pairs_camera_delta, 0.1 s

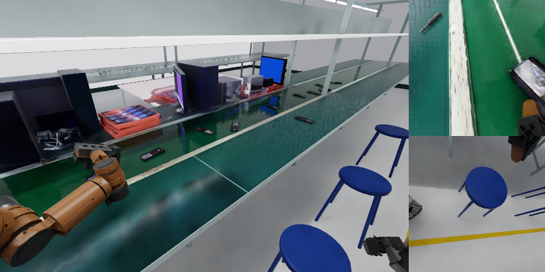R 558 336 581, 1 47 88, -100 -1 2, 150, tips -94 -46 167, -184 -207 116, -161 -231 111, -38 -91 42, -19 -109 35. L -502 166 922, -11 94 31, -95 -19 24, 77, tips -95 68 154, -122 148 153, -97 167 151, -37 91 43, -18 109 35. Base. Camera 600, -1 -89 -47

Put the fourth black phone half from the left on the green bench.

R: position x=+0 y=+0 z=+0 thumb thumb_x=+0 thumb_y=+0 thumb_z=+0 index index_x=+0 index_y=+0 index_z=+0 middle middle_x=+0 middle_y=+0 middle_z=+1 ring ring_x=+0 ring_y=+0 ring_z=+0 little little_x=+0 little_y=+0 little_z=+0 | L: position x=+0 y=+2 z=+1 grip=-1 thumb thumb_x=+0 thumb_y=+0 thumb_z=+0 index index_x=-1 index_y=+1 index_z=+0 middle middle_x=-1 middle_y=+1 middle_z=+0 ring ring_x=+0 ring_y=+0 ring_z=+0 little little_x=+0 little_y=+0 little_z=+0 | base forward=+0 left=+0 turn_left=+0.0
